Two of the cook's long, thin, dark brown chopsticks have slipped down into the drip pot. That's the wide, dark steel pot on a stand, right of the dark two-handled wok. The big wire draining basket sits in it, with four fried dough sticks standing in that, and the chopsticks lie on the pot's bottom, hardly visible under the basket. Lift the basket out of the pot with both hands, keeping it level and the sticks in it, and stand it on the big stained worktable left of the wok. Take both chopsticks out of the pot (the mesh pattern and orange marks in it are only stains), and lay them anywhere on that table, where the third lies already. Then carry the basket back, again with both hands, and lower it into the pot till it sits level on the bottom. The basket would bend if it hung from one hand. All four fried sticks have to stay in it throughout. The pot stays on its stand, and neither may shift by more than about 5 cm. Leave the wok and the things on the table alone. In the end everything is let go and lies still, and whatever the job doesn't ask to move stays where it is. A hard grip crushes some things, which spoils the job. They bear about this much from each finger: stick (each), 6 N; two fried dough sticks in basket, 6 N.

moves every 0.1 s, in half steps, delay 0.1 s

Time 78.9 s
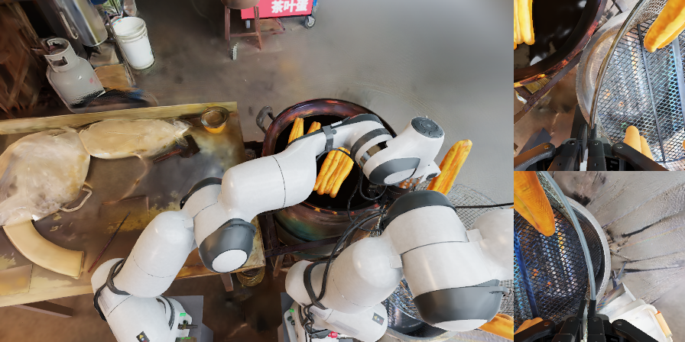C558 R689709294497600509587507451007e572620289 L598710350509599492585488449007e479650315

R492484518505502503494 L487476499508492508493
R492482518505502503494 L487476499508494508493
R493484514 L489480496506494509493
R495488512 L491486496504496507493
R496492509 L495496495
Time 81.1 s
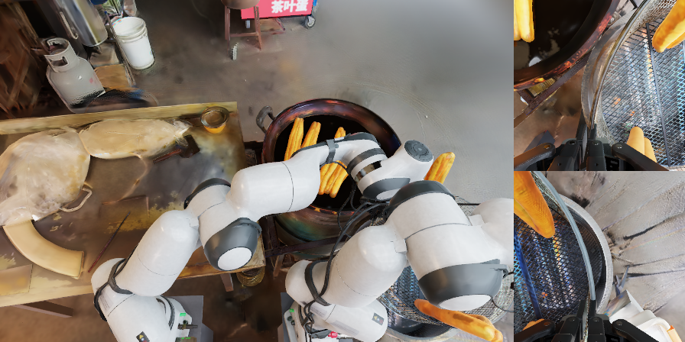C558 R689730297497599511586508449007e577623297 L598733352504600496587494452007e481653317

R494668499499496504494 L493654487
R493660497501494504494 L493644489
R491652498501494504494 L493634489
R491636496503494503493 L494616491
R490624494503496503494 L496602491
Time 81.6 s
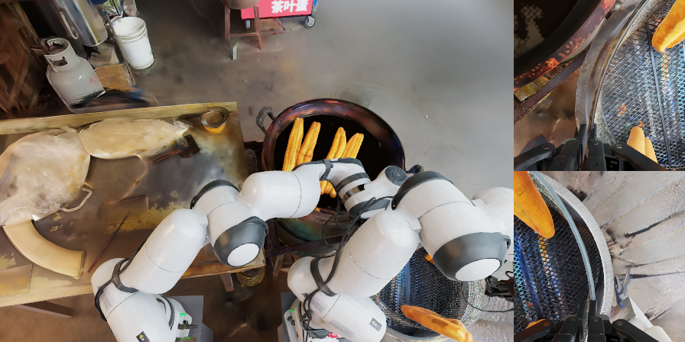C558 R689758298497599510586508449007e589632308 L597761351504600495588494453007e484660320

R490604492 L496582493
R490588492 L496568493
R490568492 L496548493
R490554494505496503493 L497534495
R490538494505496503493 L497518495
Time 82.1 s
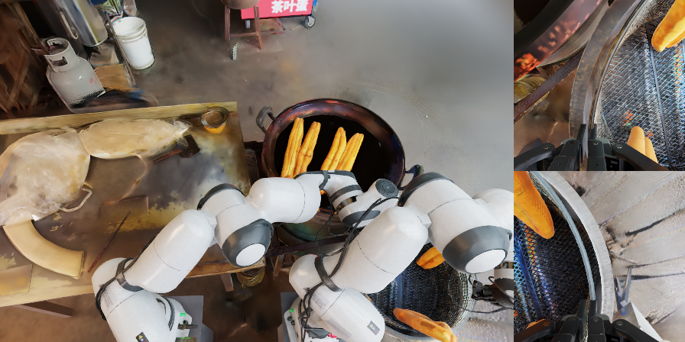C558 R689774297496600509586508449007e596638312 L597777351504600494588494453007e487667321

R491528496505496503493 L497506495
R490520494505496503493 L497500495
R490518494505496503493 L497498497
R488520495505496503493 L497498497
R488520495505496503493 L495498497
R488520495503496503493 L495498497
R488520495503496503493 L495498497
R486528493503496503493 L493502496
R484538492503496503493 L491506496
R482546492503496503493 L490510494
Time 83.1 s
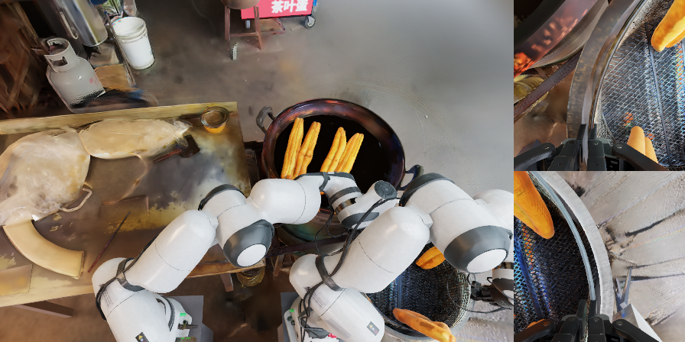C558 R690775298496599509586508449007e597640313 L597778351504600495588494453007e487668322

R481552490503496503493 L490514492
R481554488503496503493 L489516490
R480554486503496503493 L489514490
R483552488503496503493 L492514492
R483550488503494503493 L492516494
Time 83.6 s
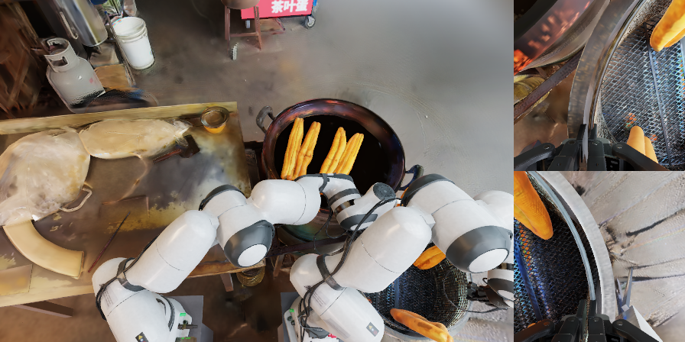C558 R689780298496599510585508449008e599641313 L596781350504600495588494452007e487668322

R485546489503494503493 L495516495
R485544489503494503493 L495516495
R485542489503494503493 L497514495
R483544490503494503493 L495518497
R483542490503494503493 L495518497
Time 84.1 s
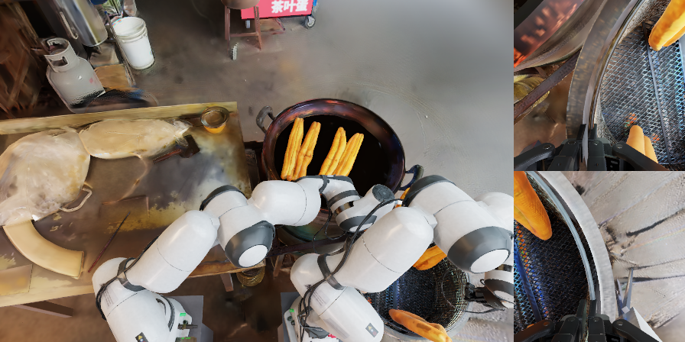C558 R689782298497599510585508449008e601643313 L596783350504600495588494452007e488669322

R483542490503494503493 L495516497
R484540492501494504493 L494516499
R484540492501494504493 L494516499
R484540492501494504493 L494516499
R484540492501494504493 L494516499
R484540492501494504493 L494516499
R484540492501494504493 L494516499
R491530496500498502493 L497510497501502498492
R500520500500502500493 L499506494500502500492
R500520500500502500528 L499506494500502500528
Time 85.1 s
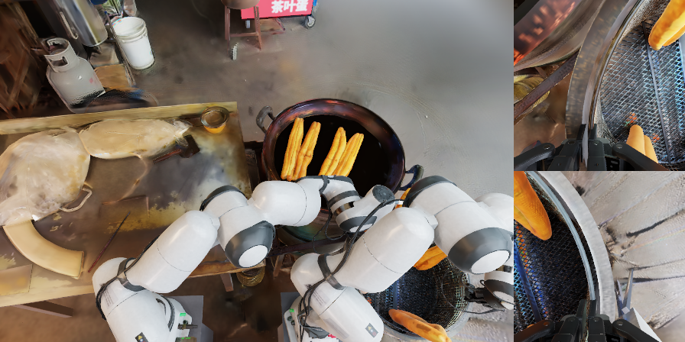C558 R689783297497599510585508449008e601643313 L596783350503600495587494452008e488669321

R500520500500502500528 L499506494500502500528
R495522497500500502528 L497504495500502502528
R485526481499496502515 L492508502500500502518
R480528470497496505500 L483510514500498502506
R481526465497496503500 L479512524
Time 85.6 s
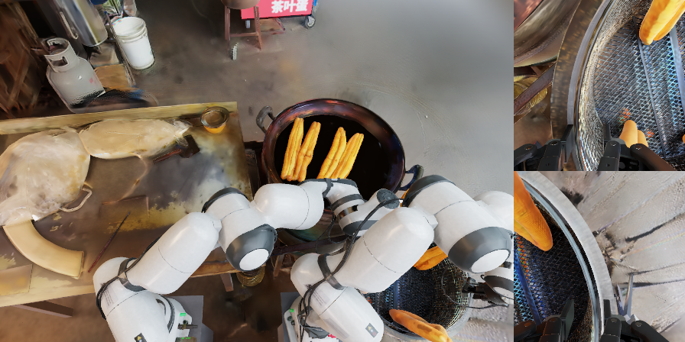C558 R691782301498599512584508447036e601643313 L599782346504600495586494450035e489669320

R487522470 L482510521
R491514481 L486508510
R494512491 L492506500
R493510496 L497502495
R493510496 L502500491
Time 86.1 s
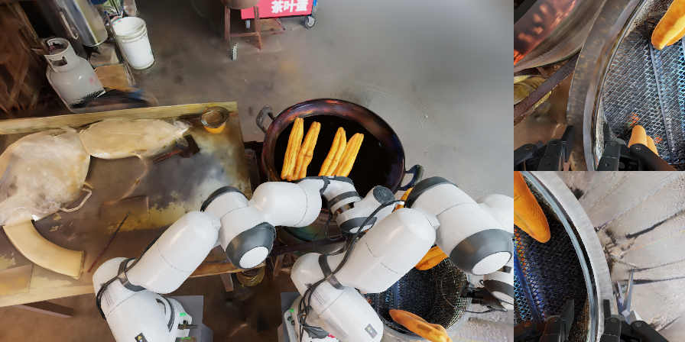C558 R690784298497599511585508448036e602644313 L596784350503600496587496452035e488669321

R493510496 L504496493
R493482496 L504476493
R493452496 L503456495
R493416496 L501422496
R493382497 L498390499
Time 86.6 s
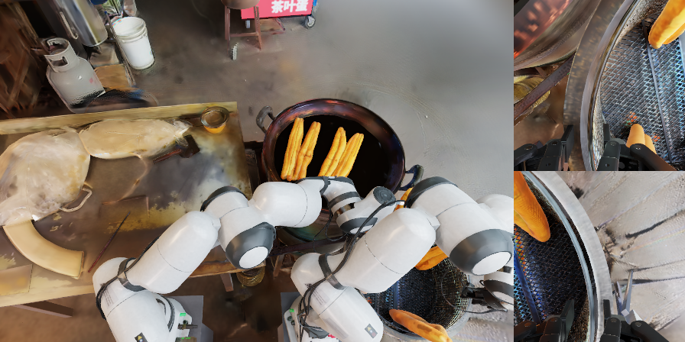C558 R690783297497599511585508448036e601643312 L597782349504600496587495451035e488668321

R489350505 L491364498
R482334512 L485350497
R479346513 L483362496
R474368512 L485382495
R473414508 L485428495
